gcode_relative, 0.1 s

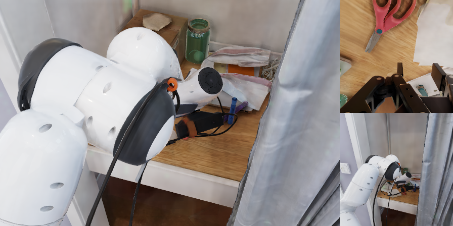R 689 134 68, 25 49 -84, -85 52 4, 46. Camera 59 -275 877, 56 37 -74, 55 -83 0

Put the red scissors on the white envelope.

G91 G1 X2.5 Y-5.7 Z-1.1 A-0.5 B0.0 C-2.3 S45.7
